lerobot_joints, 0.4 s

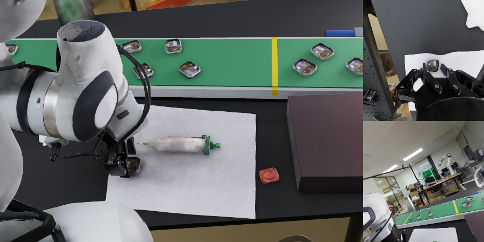R joints 18 14 -8 -159 22 172 80, 369 33 21, 0 0 -100, 100 -3 0, 54. Camera -123 -204 748, 63 14 -76, 9 -99 -11
{"j1.pos": 18.2, "j2.pos": 14.1, "j3.pos": -8.0, "j4.pos": -158.7, "j5.pos": 21.5, "j6.pos": 172.3, "j7.pos": 80.1, "grip.pos": 61}

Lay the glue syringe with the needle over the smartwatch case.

{"j1.pos": 22.7, "j2.pos": 6.9, "j3.pos": -16.8, "j4.pos": -159.7, "j5.pos": 11.9, "j6.pos": 166.1, "j7.pos": 85.5, "grip.pos": 61}
